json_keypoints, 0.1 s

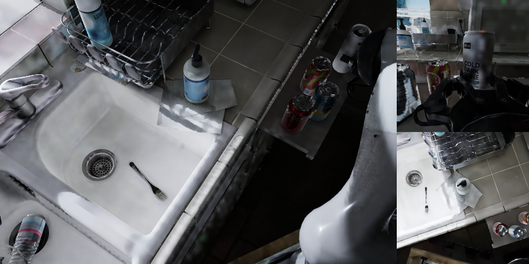R 493 -371 8, 81 58 2, 58 -81 1, 56. Camera 17 319 754, 46 -19 -87, -39 -92 0
{"arm": {"points": [395.6, -441.0, 5.1, 470.8, -340.1, 7.1, 515.2, -401.9, 8.2]}}

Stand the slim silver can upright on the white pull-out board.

{"arm": {"points": [414.0, -456.8, -27.7, 490.3, -356.9, -22.5, 534.0, -419.1, -22.9]}}
